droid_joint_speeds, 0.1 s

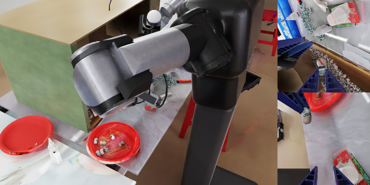R joints 108 -159 -94 -104 -132 42 -125, 243 -8 124, -28 74 -61, 77 -21 -60, 24. L joints -51 91 -87 -131 -11 -9 137, 244 90 152, 13 -80 -58, 19 60 -78, 12. Camera -149 772 747, 39 -68 -62, -87 -50 0

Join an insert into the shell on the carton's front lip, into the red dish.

[-0.08, 0.15, 0.10, -0.22, 0.10, -0.14, 0.23, 0.81, 0.11, 0.20, 0.03, -0.01, 0.15, -0.14, -0.06, 1.00]
